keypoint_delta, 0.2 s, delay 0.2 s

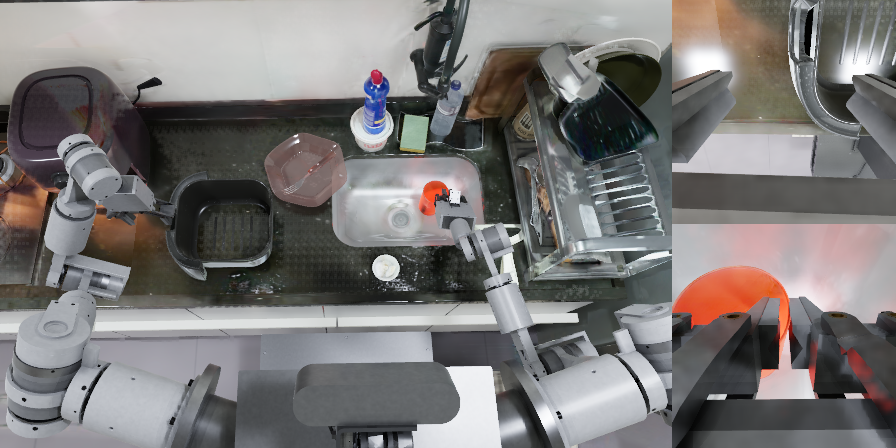R 323 1339 571, 6 71 70, 100 -1 -9, 6. L -436 1093 399, 1 100 -1, 100 -1 0, 74. Camera 1298, 0 94 34, 100 0 0

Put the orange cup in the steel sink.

R500491492478500502520500498 L500500500500500500500500500
